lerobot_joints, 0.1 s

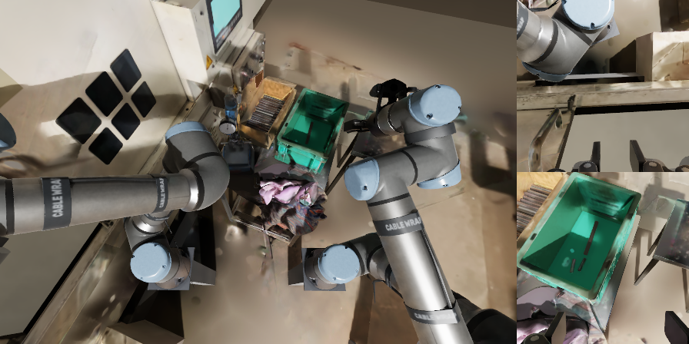R joints -72 -53 -111 -77 81 16, 374 -370 432, 49 -1 -87, -3 -100 0, 87. L joints 30 -49 -90 -126 89 230, 51 497 496, -3 9 -100, -93 36 6, 30. Camera -83 -41 1017, 46 0 -89, 1 -100 0
{"right_j1.pos": -72.4, "right_j2.pos": -53.3, "right_j3.pos": -111.4, "right_j4.pos": -77.5, "right_j5.pos": 81.4, "right_j6.pos": 16.4, "right_grip.pos": 100, "left_j1.pos": 29.7, "left_j2.pos": -49.3, "left_j3.pos": -89.7, "left_j4.pos": -125.7, "left_j5.pos": 88.6, "left_j6.pos": 230.3, "left_grip.pos": 34}

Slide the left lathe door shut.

{"right_j1.pos": -72.4, "right_j2.pos": -53.3, "right_j3.pos": -111.4, "right_j4.pos": -77.5, "right_j5.pos": 81.4, "right_j6.pos": 16.4, "right_grip.pos": 100, "left_j1.pos": 45.9, "left_j2.pos": -61.3, "left_j3.pos": -77.0, "left_j4.pos": -131.1, "left_j5.pos": 92.1, "left_j6.pos": 247.6, "left_grip.pos": 34}
